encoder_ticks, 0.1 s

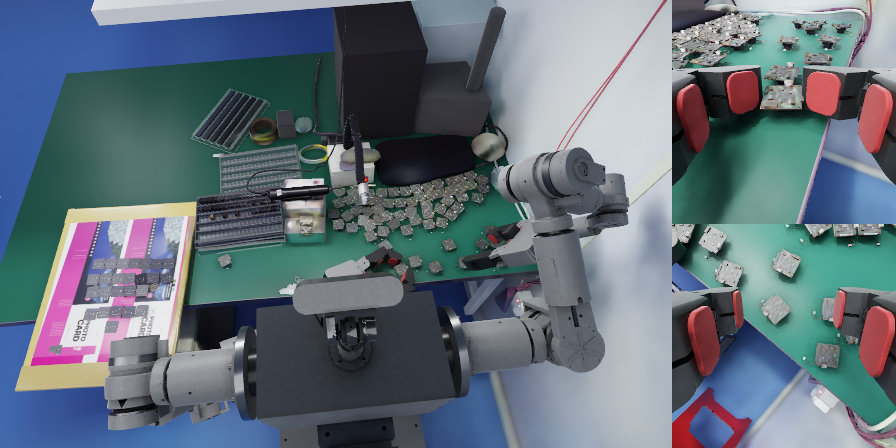R joints 30 96 22 108 -96 -83 45, 368 -462 110, 33 27 -90, 63 -78 -1, 106. L joints 73 94 -14 -70 30 10 -47, 375 -237 23, 40 -86 -31, -91 -40 -6, 3. Camera -160 24 1284, 50 -3 -87, -10 -99 -2
2391,3146,2302,3281,956,1108,2557,106,2879,3118,1887,1252,2394,2162,1509,3

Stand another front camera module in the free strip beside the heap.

2391,3146,2302,3281,956,1108,2557,106,2869,3110,1897,1244,2384,2163,1507,50
